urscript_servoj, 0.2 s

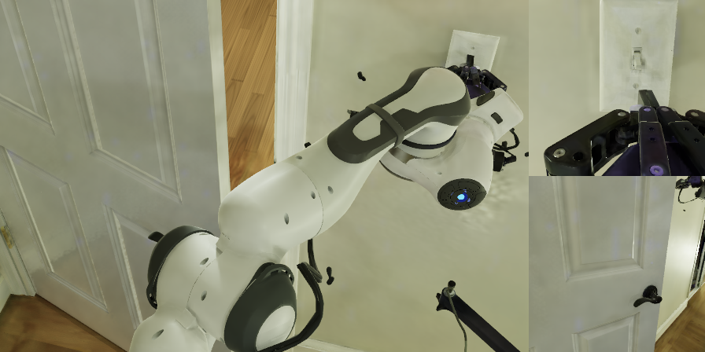R joints -3 21 -32 -87 110 145 -107, 762 -364 545, 99 -2 -14, 2 100 -2, 0. Camera -355 -215 1538, 62 12 -77, 19 -98 0
servoj([-0.0496, 0.3650, -0.5657, -1.5261, 1.9197, 2.5306, -1.8596])
rq_move(255)

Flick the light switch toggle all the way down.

servoj([-0.0692, 0.4595, -0.5606, -1.4125, 1.9146, 2.5359, -1.7810])
